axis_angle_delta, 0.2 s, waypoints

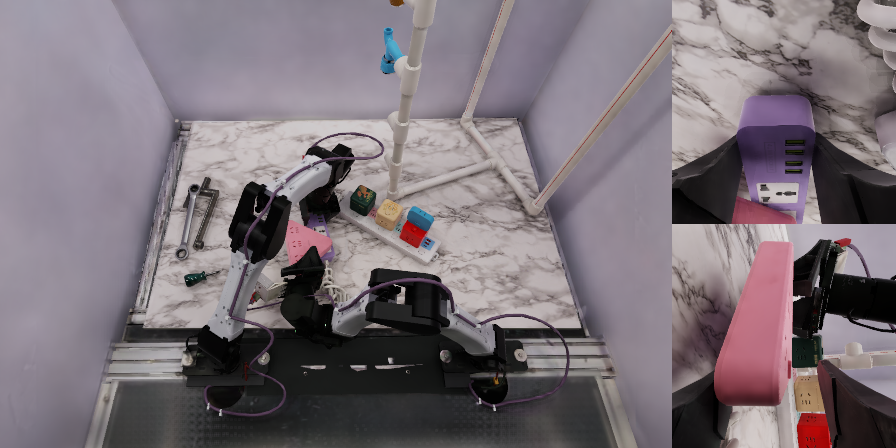R 235 112 73, 97 22 -10, 16 -24 96, 63. L 380 101 24, 14 26 -96, 26 -94 -22, 50. Camera -168 44 968, 49 0 -87, -1 -100 0

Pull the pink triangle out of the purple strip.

right position: 1.5 0.4 -1.0; rotation: -0.95 0.15 0.28 3.8; gripper: 6.4
left position: 0.0 0.0 0.0; rotation: -0.89 0.11 -0.44 0.1; gripper: 1.0
